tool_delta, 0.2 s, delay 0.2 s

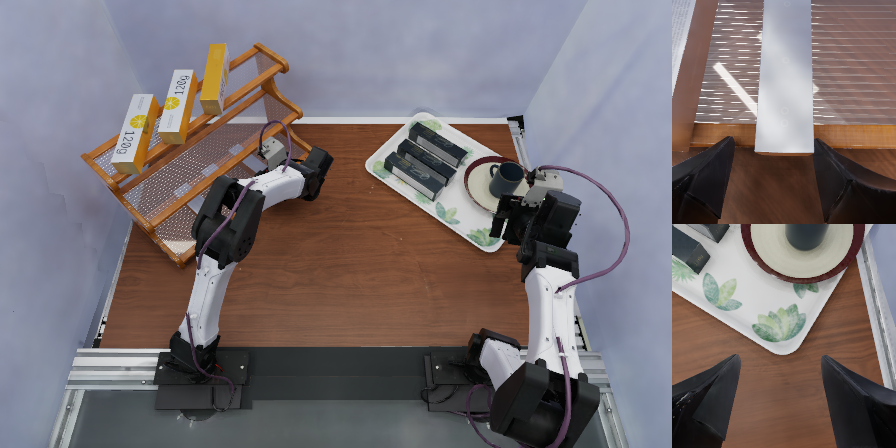R 399 786 454, 13 57 81, 99 0 -16, 67. L -172 917 644, -68 46 57, 65 4 76, 62. Camera 966, 1 87 49, 100 -1 0

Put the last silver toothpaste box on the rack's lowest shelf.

R500500500500500500501 L510500400496499498501
